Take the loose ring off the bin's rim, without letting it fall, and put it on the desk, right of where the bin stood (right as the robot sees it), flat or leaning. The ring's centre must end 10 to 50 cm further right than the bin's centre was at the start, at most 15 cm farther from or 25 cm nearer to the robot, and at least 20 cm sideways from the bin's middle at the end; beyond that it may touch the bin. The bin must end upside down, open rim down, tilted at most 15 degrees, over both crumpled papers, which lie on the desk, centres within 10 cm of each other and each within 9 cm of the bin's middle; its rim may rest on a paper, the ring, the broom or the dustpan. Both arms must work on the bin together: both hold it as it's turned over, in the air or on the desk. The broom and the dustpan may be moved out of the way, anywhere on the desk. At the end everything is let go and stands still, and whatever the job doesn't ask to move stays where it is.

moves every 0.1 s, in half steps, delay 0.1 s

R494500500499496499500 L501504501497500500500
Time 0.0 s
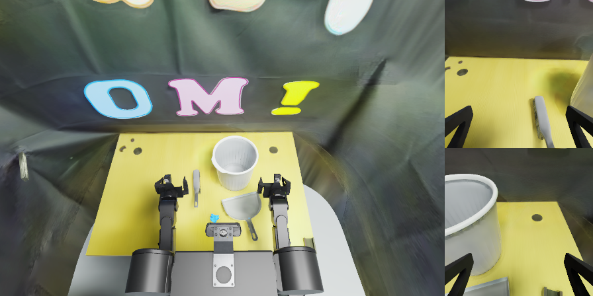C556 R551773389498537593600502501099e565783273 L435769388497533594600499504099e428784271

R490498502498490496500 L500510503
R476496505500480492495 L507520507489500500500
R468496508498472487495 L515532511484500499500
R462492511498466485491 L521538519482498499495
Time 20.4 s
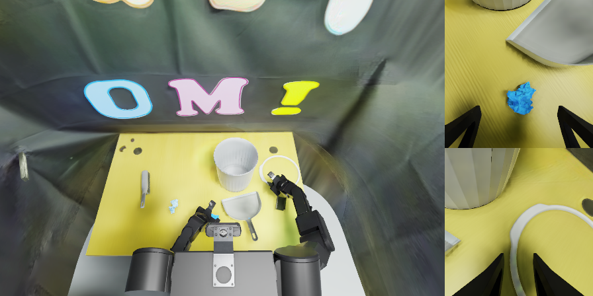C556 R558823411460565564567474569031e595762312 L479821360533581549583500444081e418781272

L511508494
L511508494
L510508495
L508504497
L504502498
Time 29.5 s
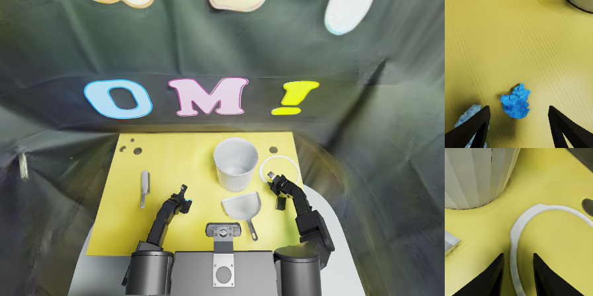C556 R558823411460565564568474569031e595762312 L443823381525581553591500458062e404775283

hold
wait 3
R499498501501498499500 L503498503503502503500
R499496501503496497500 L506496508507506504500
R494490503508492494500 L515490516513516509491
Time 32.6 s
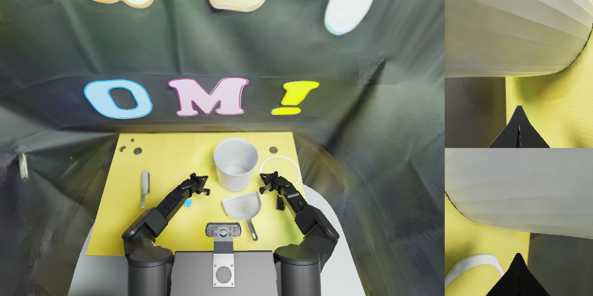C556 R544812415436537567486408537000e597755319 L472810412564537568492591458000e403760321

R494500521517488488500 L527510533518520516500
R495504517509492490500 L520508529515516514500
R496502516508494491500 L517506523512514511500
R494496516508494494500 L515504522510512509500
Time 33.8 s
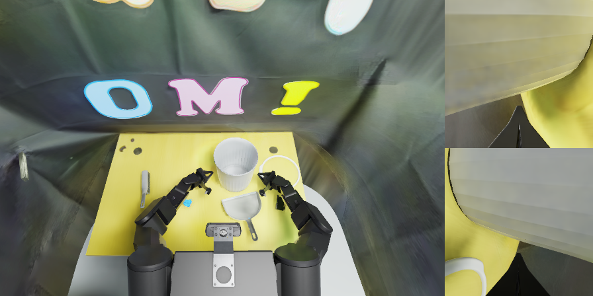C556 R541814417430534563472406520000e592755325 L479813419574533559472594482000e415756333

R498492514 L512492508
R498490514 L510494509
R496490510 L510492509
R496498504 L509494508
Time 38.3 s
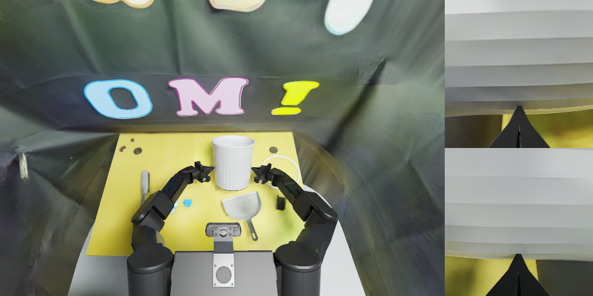C556 R531802420424533556508419558000e595744333 L481802421581531549504581442000e411753334

R411464494479498532500 L531464496475496474500
R411468494476498532500 L531464499475496474500
R415470492474498531500 L531466499475496474500
R418474492473500529500 L534468499475494474500
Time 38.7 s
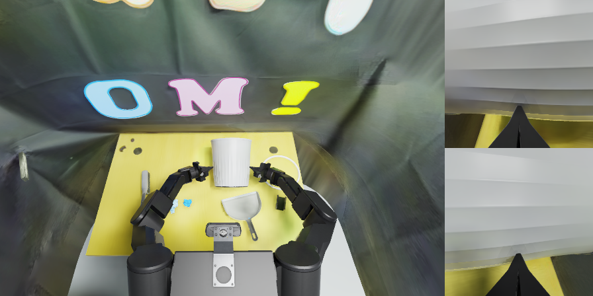C556 R529800420423532556525434571000e594745333 L479801420582531548519565426000e411753334

R422478493473502529500 L535472500474494476500
R433484493474504528500 L535478497474492476500
R470502497473510521500 L507494504472486480500
R479518494471512520500 L501508499471486481500
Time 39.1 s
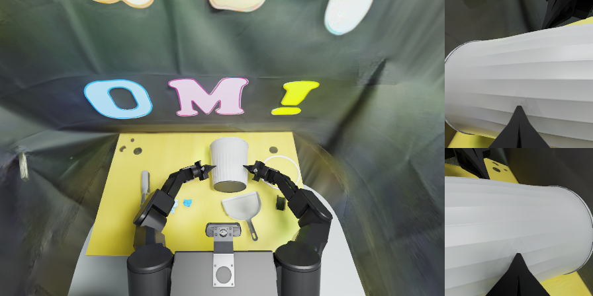C556 R520796420420528553538455581000e591747334 L484797420584528547531545416000e413754334

R484526494468514520500 L496522496467484483500
R491544486465518517500 L493528493467482483500
R495556482464518516500 L495536487467480483500
R493564475462518517500 L498546482464480483500
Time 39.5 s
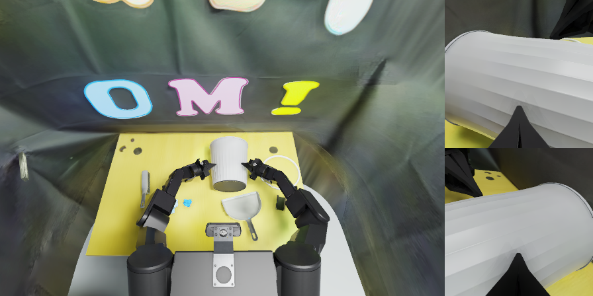C556 R518794422422527556551476583000e589749333 L484796422582529550545523414000e415755333

R492572473462518517500 L498556476463480485500
R492584468461518516500 L498566473464480486500
R490600464458518513500 L500578467461480486500
R488612457459518512500 L504590463460482487500
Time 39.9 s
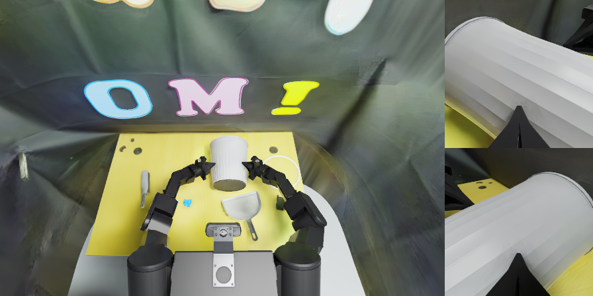C556 R519795423425526561563499578000e587753331 L482797424578528556558500419000e418759330

R488612451466512504500 L505588459470490494500
R496616445473502497500 L498594452477496501500
R502622442476498494500 L489600449479500505500
R509626443477498492500 L484604450480500506500
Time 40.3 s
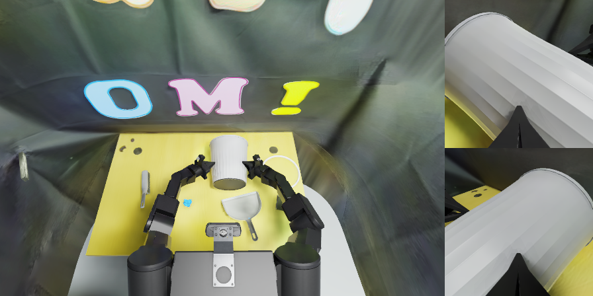C556 R519795425427524564568510573000e585755330 L482798425576526559563490423000e420761330

R503622443477498490500 L487598452482500508500
R500500500500500500500 L500500500500500500500
R500500500 L500500500
R500506497 L504496498
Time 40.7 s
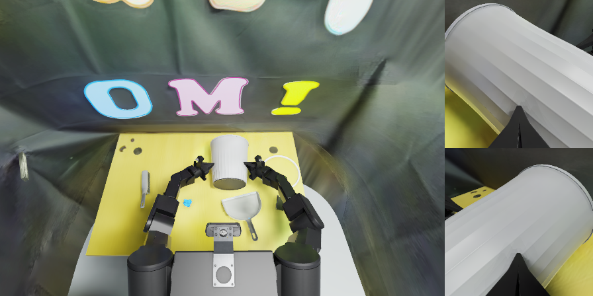C556 R521797425428523565568511572000e585755330 L481800425576527559564489424000e420761330

R495514493 L504504493
R497514494 L505504494
R497514494 L505502494
R504518493496500499500 L497508492
R510524493494502497500 L490514491497498497500
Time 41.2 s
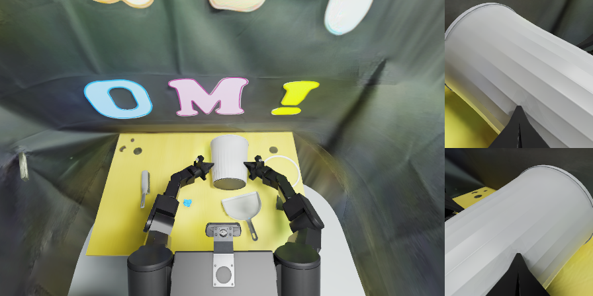C556 R521797424427523564568511573000e585755330 L481800425576527559564489424000e420761330

R527536492493502496500 L478532488494494500500
R536548487490502496500 L467548483490492502500
R542568487486504492500 L467570477487490502500
R538576486485506489500 L474578476486490503500
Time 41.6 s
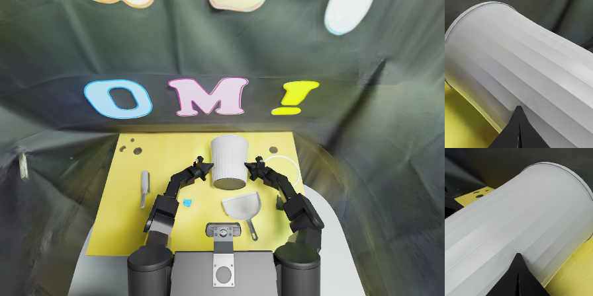C556 R523799424427524564567513573000e585755330 L480802424575527560565488425000e420761329

R525564485488504492500 L481564480489494503500
R512550487491502495500 L488544483493496502500
R507548487491502495500 L494534486494496503500
R507548487491502495500 L498526487
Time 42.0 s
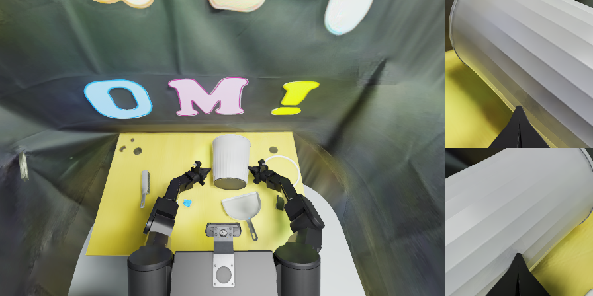C556 R528808422430531564570513571000e585754330 L476811423572531562568486428000e420762329

R497540489493502499500 L501526484
R491536489493500499500 L498526485
R491528492 L497524486494498500500
R495524493 L495520487
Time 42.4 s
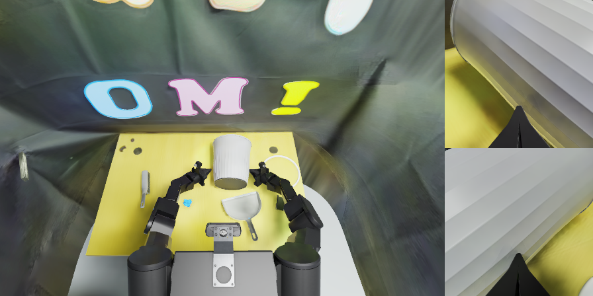C556 R529813421430534563570514570000e584755330 L476812423571532563569486429000e420762329

R496522496496502499500 L497518489
R494524495 L497516489
R490520496 L497516489
R493518496 L498512490
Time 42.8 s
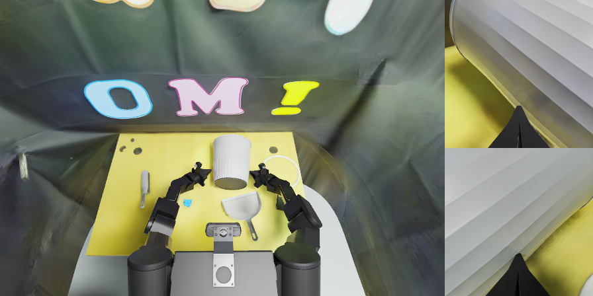C556 R529815420431535563571515569000e583755331 L476813422571532562569485429000e420762328

R494512497 L498508496
R493506499
R494506500
R493506499 L500496503
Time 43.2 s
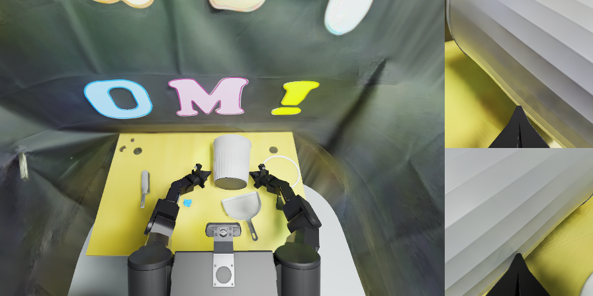C556 R529816420431535563571515569000e583755331 L476816421571533562569485429000e420763328

R494504500 L500496503
R496502499 L500496503
L500496503
L500496503
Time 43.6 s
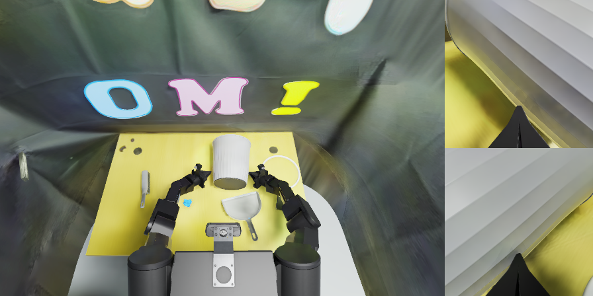C556 R529817420431535563571516569000e582755331 L476816421571533562569485429000e421763328

hold
R500492500 L506494508
R500484500 L513490515
R493482499501506501500 L520490513500502503500
R482482499502512504500 L520486513502506504500
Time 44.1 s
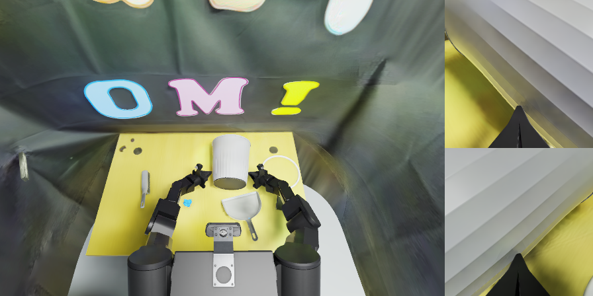C556 R528817421432538563572515568000e582756331 L477816421571534562569484430000e421763328

R475492488502506507500 L522486509
R472502480500500506500 L524490506
R475488485496494507500 L531476502498504493500
R467474483492490514500 L535464497494504489500
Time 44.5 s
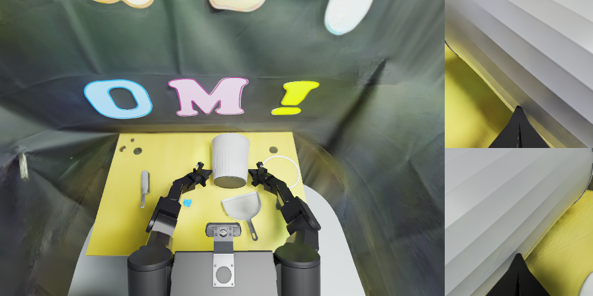C556 R528814423436537568576515563000e583757329 L478816422570536562569485430000e422762329

R461450483489486520500 L539440490489504482500
R453426486487482526500 L542416484491504475500
R437410480487482532500 L536412470489502471500
R423402478486484533500 L528414461485498469500
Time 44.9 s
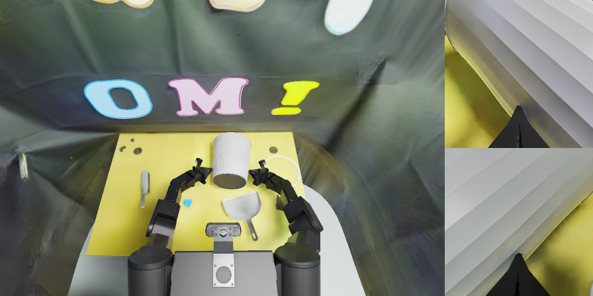C556 R528811420430540559571532562000e585757328 L478807421572537558569469434000e422766324

R402402461484486535500 L513422447485494469500
R392416443483486533500 L507424436485492469500
R394442424484482529500 L507436430489492474500
R401454422487480526500 L513440430495494476500
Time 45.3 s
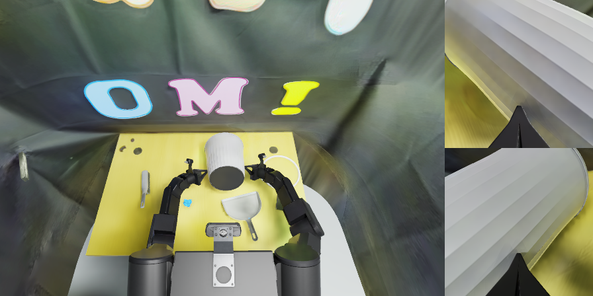C556 R521797417423536553563554556000e586759324 L471798412573535559567446449000e422775309

R409456430490482523500 L520446440496496478500
R421460430492476520500 L530456435498494482500
R428466422494470519500 L535464426499492483500
R438474426495472514500 L544468423501494484500
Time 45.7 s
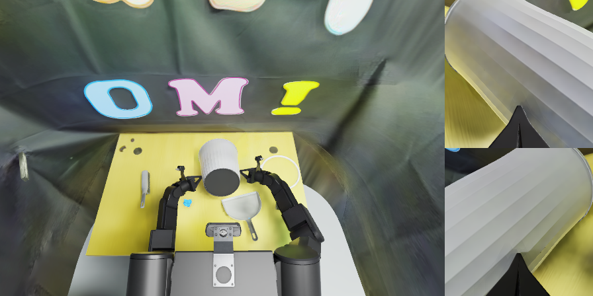C556 R515794409416534543554566553000e586762319 L465794400569533565566436462000e423780292

R443480423495470512500 L548470422499494486500
R441486416495466512500 L544466423502492486500
R444492416496468510500 L540462428505492488500
R444496410496470507500 L538464429507492493500
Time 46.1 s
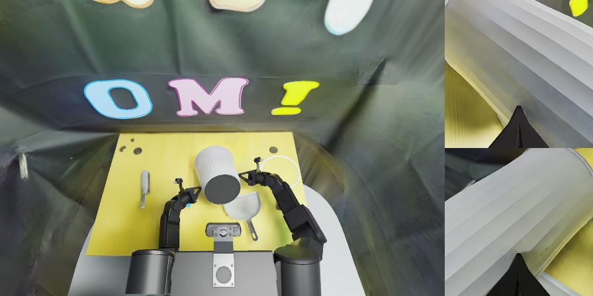C556 R513791401410531531544570556000e588762318 L466795385564532570566430472000e429784274

R447498404497472506500 L535466426508492494500
R448498403499472507500 L533464432508494494500
R449498402499474507500 L530466432508494494500
R449500399500474506500 L530464432510492495500
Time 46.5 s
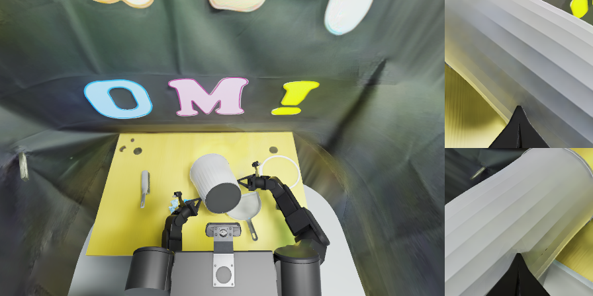C556 R511790392407531521537572559000e591762315 L466795371558532575567429479000e435783257

R452500396500474506500 L528468431508494494500e510482422
R449500390499480507500 L520468431508498494500e490476428
R446498385497484506500 L513470430507506498500
R444498381497484506500 L506470432507506498500
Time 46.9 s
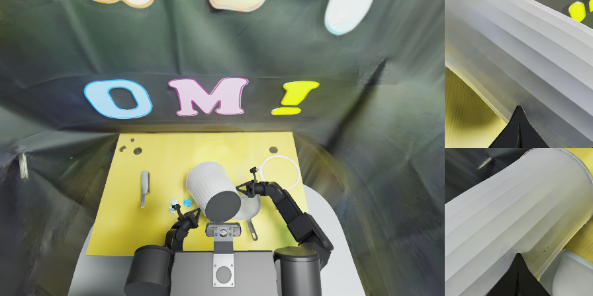C556 R509791382406531516534572561000e593763310 L466794357553531579568429483000e436779241

R433494384500484506500 L492472438508504497500
R420492386500484506500 L476472443508504497500
R413488385500484508500 L465476446506506500500e453464451
R411488388499488510500 L460478452506510500500e439464463
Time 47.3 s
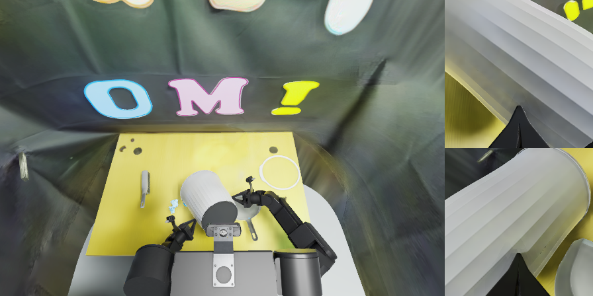C556 R503792370407533515535571561000e595766302 L460793344553530579567428482000e431773229

R405486391499494510500 L454478458506512500500
R410482397499494510500 L456484468506512503500
R410474397499496513500 L455490469503514503500
R407472400501500514500 L452496469500516500500
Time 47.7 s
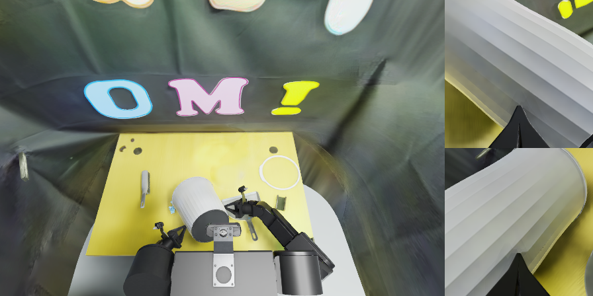C556 R494794360408534519539570560000e592770295 L450791336558528577566428477000e419766223

R410470403499498516500 L455498472500516503500
R407468400498494514500 L451502471499516501500
R406466405499494513500 L452500469500516497500
R407464409498492514500 L455502472499514501500
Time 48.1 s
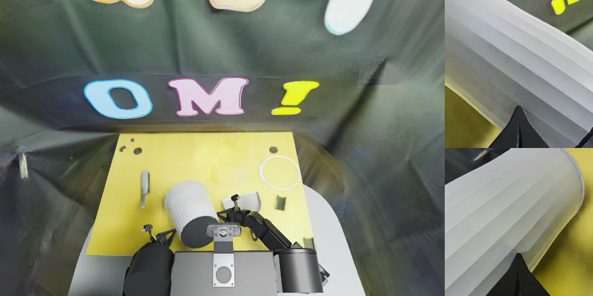C556 R484795351410535526543570557000e586775288 L439790332564526572563428471000e407759223

R406464408495486517500 L452504472497514500500
R404464412495486514500 L452498469497516497500
R404464412495486514500 L452502472496514499500
R416456447481488518500 L463496504486506492500
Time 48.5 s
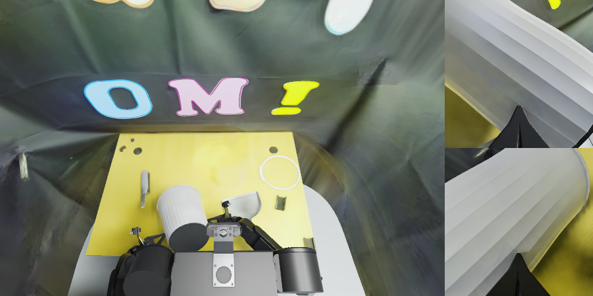C556 R473795343410534525543571556000e579778285 L427790327569527567560427467000e396752224

R431454486470490518500 L482490538477500481500
R446452529471498517500 L505484556476504478500
R454456556471502514500 L520480573478506480500
R462462535481500512500 L526480551488506486500
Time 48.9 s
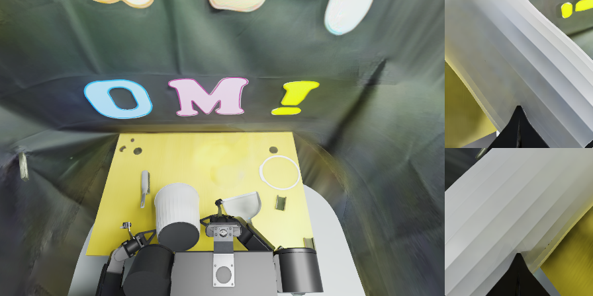C556 R466793345408534517538584539000e571781287 L418791334569531565551415486000e386748231

R460470531481500512500 L526480548489506485500
R457478534469500513500 L524484557479502475500
R457478526481498509500 L525480550491506486500
R453478527479498511500 L522480550491506486500
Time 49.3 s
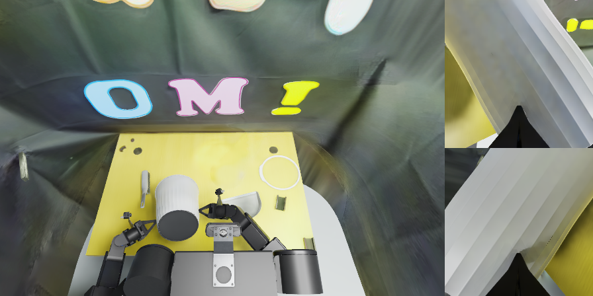C556 R464791357408535517538590523000e565781295 L416790345570532563541409501000e382750240

R452484532468498511500 L522496553478502480500
R454484523478498509500 L525490547490506488500
R450484527481498509500 L523488551491506486500
R449492529471498511500 L523504554478502477500
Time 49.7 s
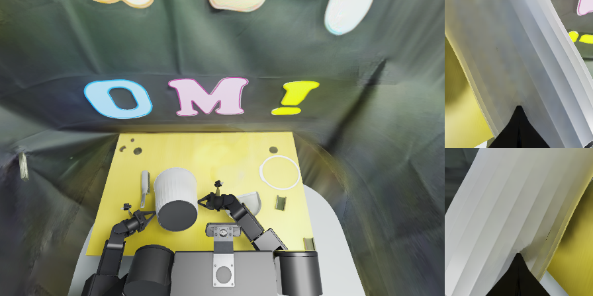C556 R462792367408536515537593506000e558780302 L414791354571534562532406514000e379752250

R448494520478496509500 L522498550487502485500
R446490523479496511500 L523494551489502485500
R444496528471498511500 L523508554481502480500e522538561
R444496522478498509500e461482548 L526502551488504483500e529540554
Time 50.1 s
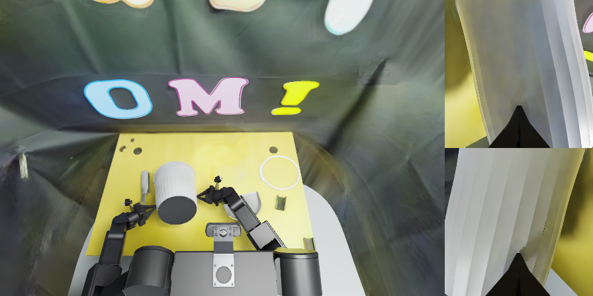C556 R460795376408537512535593489000e553778309 L412794363572536559521407530000e379755259

R446494526478498509500e464476554 L528500558489498482500
R444508522472494507500 L529514557481498477500
R446508518476496505500 L531508555488500481500
R462494497488496508500 L522496529498504487500e528528531
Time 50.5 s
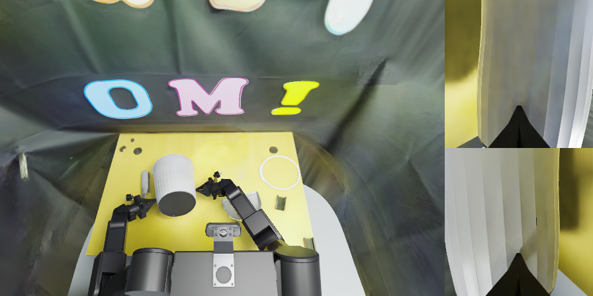C556 R458799386408538510534590472000e549774319 L410797373572537558511411543000e382759269

R478480482496492510500 L517496499500508492500e526524505
R491478483499494510500e514496505 L506494500504504493500
R502482489500496508500e523496505 L494488500505504494500
R527490492504494501500 L476488497
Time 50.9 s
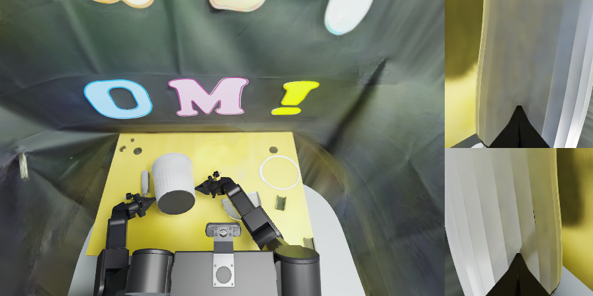C556 R457799386407535507531589467000e548772322 L409798374575536556509411545000e384762272

R546480507 L455488496
R563464506503500503525 L437474486500498503525e487486488
R581460504501502499525 L426456478500496503525e478478477
R569422496506502503540 L439424471503496506540
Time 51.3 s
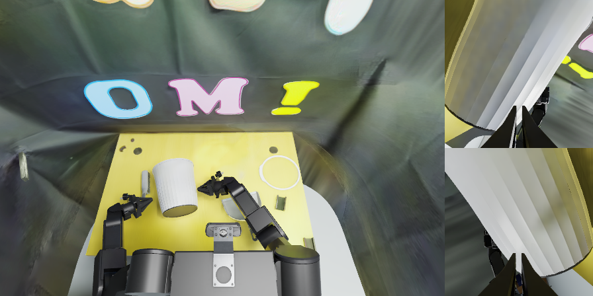C556 R463796385406535504532589468014e554772322 L403795372577532555507410543014e383760270

R552400482504500504540 L462410459500500503540
R525422482506498505532 L482432472503504506532
R511464488507500504514 L493466493505504507514e495494490
R508496494 L500492497e504506498
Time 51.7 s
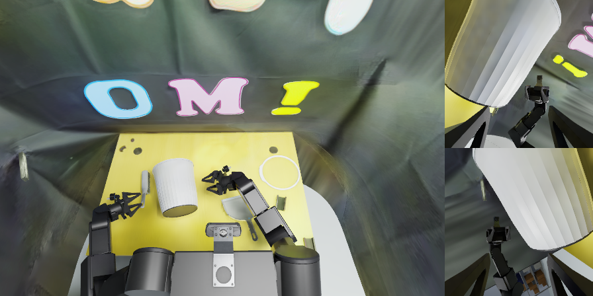C556 R470782384406534505531590470063e561771321 L396783367576533556507410544063e379755265

R511502494 L501494501
R510502493 L501494501
R510502493 L500492503
R510504493 L499494501
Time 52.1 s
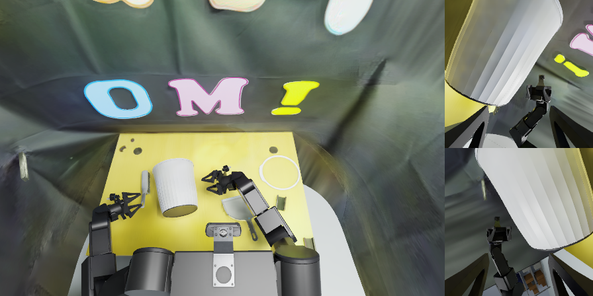C556 R471781384406534505531590471064e561771321 L396783366576534556508410544064e379756264

R507506495 L500496500
R504502498
hold
hold
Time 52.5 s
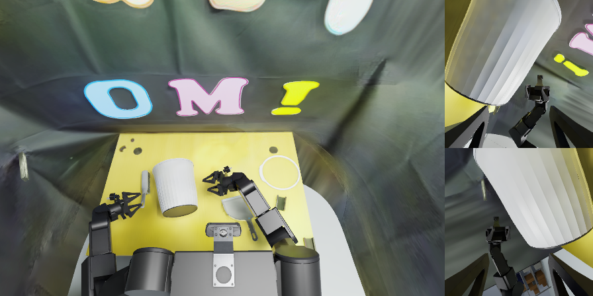C556 R472782384406534505531590470064e562771320 L396782366576534556508410543064e379756264

hold
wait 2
R499508501506498500496 L501506501504500504500
R496516502510498498500 L506512503507502507500
R492538500517496494486 L513532504513504512485
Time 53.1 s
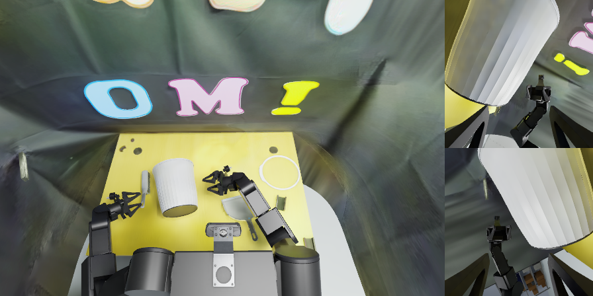C556 R471780384406532506530592474062e562771320 L396782367576534556510409541064e380756264

R487558499524494492489 L519548506519506518485
R486576498525492488482 L524564503519508518479
R487582499526494486488 L524570503519508520489
R484580499526494486480 L521568506519506520481
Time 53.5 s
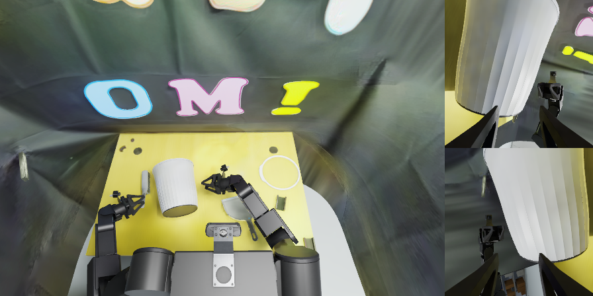C556 R469786385406533510533594496040e562772320 L399788368574535558527406523039e383760265

R484580499526492486488 L522564509521506519488
R481578496528492488481 L522562512521506519481
R480576498526492489488 L522562512521506519489
R479574499526492489489 L522562509521506519489
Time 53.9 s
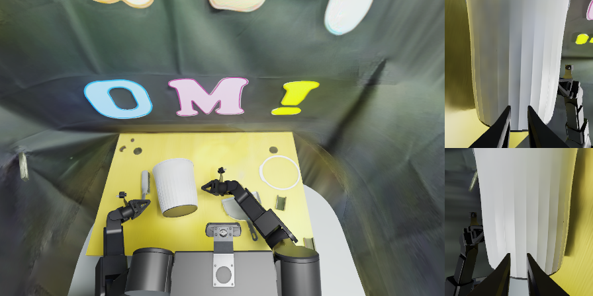C556 R467798386408535515538590520013e561772320 L403798369570537561544410503014e387764266

R476568500524494489500 L522560509518506516500
R476548497514494491500 L514546508509504508500
R477532501511494494500 L510540507506502505496
R480524506514496494500 L510534507507502510500
